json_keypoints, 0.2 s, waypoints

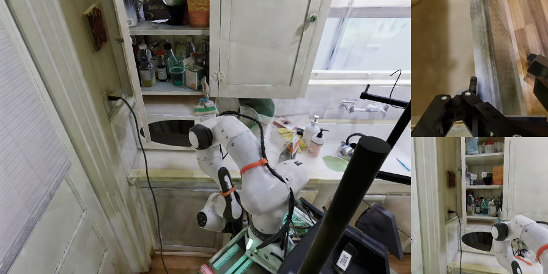R 171 -128 -264, -22 -69 -69, -61 65 -46, 70. Camera -235 494 940, 60 -51 -62, -65 -76 0
{"arm": {"points": [197.9, -45.1, -181.6, 198.6, -157.5, -243.2, 144.1, -99.0, -284.7]}}

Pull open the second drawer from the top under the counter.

{"arm": {"points": [171.7, -12.7, -167.8, 142.3, -109.2, -246.9, 94.2, -35.6, -267.3]}}
